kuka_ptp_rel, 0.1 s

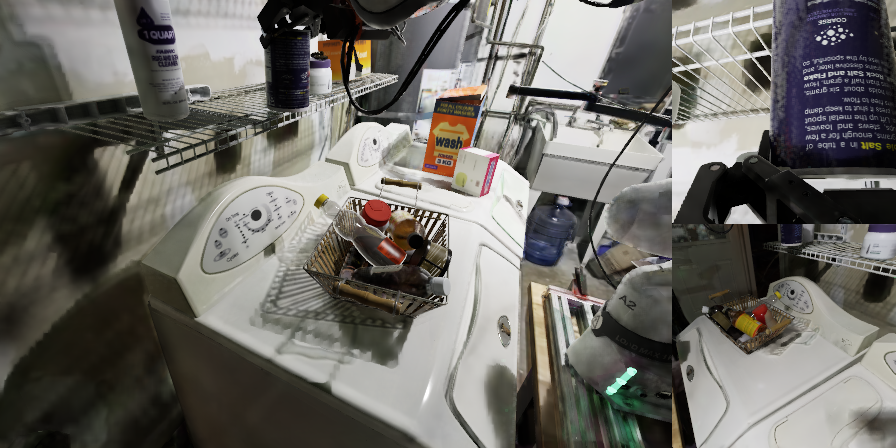R joints -90 -29 83 -102 18 149 12, 732 47 439, 75 -23 -62, 29 96 -1, 84. Camera 345 629 467, 34 -79 -51, -90 -43 6

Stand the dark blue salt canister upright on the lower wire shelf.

PTP_REL {A1 -5.16, A2 -0.60, A3 3.89, A4 2.80, A5 0.25, A6 -0.50, A7 0.45}
GRIP(44.1)
